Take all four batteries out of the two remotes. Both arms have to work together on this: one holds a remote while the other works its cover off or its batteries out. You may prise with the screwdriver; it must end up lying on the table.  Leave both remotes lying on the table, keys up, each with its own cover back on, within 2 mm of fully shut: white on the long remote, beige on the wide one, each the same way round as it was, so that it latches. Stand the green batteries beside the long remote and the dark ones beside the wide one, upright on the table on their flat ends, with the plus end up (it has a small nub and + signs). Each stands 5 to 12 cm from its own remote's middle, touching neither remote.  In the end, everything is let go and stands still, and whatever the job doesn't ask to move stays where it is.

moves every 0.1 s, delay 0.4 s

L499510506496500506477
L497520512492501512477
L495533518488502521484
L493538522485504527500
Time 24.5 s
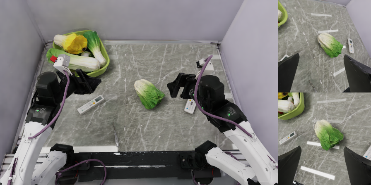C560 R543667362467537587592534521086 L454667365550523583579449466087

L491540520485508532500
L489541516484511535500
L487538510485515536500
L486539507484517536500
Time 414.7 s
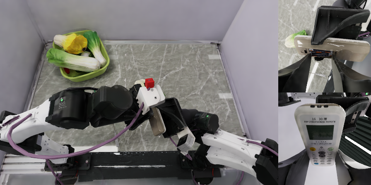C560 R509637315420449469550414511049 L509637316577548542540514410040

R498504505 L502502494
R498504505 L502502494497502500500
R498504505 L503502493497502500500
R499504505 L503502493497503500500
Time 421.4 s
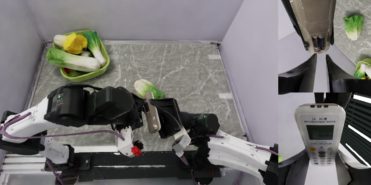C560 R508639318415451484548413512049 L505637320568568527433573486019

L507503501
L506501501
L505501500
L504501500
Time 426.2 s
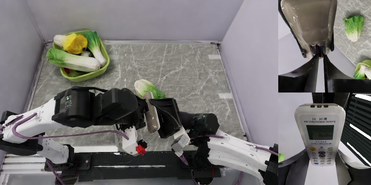C560 R508640319414451485547413512049 L507641322567568528433573485010

R501497498 L504499498499501500492
R501497498 L503498497499501499492
R501497498 L502497497499501499492
R501497498 L502497497
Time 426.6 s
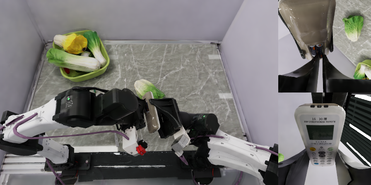C560 R508640319414451485547413512049 L507641322567568528433573485009

R501497499 L503498497
R501497499 L502498497
R501497499 L502498497
R501497499 L502498497
R501497499 L503498498
R501497499 L503499498
R501497499 L503498497
R500497499 L502498497
R500497499 L503498497
R501497499 L502498497
R501498499 L503498497
R501498499 L502498497501499500504
R501498499 L501498497502496500500
R501498499 L500496497504494500500
R500498499 L498495499505492500500
L497495499505491500500
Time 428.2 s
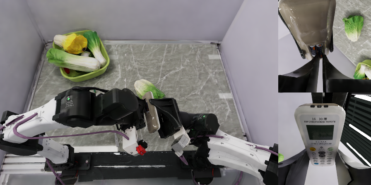C560 R508640319414451485547413512049 L507641322567568528433573485009

L496496500505490500500
L496497500505488501500
L496498500506487501500
L496498499506486502500
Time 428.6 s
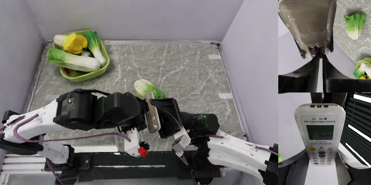C560 R508639318415451484548413512049 L507641321566567534433573486009

L495498499506486501500
L496498499506486501500
L496498499506486501500
R499501501 L496498499506486501500
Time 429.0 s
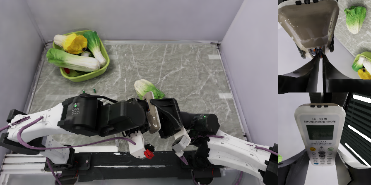C560 R508639318415450484548413511049 L508641321562566543433573484009

R499501501 L495498498506486500500
R498502501 L494497499504490499500
R498501501 L492495499502494499500
R498502501 L491494499500497498500
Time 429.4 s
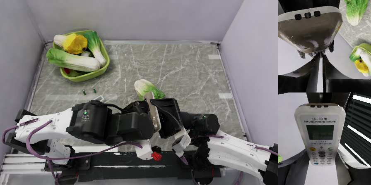C560 R508639318415450484549413511049 L508641321554564555434572482009

R498501501 L490493499
R498501501 L489493499
R499501501 L488492499
R499501501 L486490499
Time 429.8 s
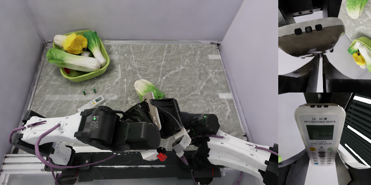C560 R508639318415450483548413511049 L507641321549561562434573480009

L484489499
L482487500
L480485500
L480485500
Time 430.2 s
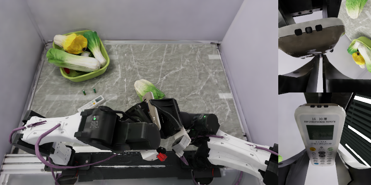C560 R508639318414451483548413511049 L507641321548562562434572480009

L478483500
R501499502 L475481500
R501499502 L475481501
R501499501 L476482501500499497500
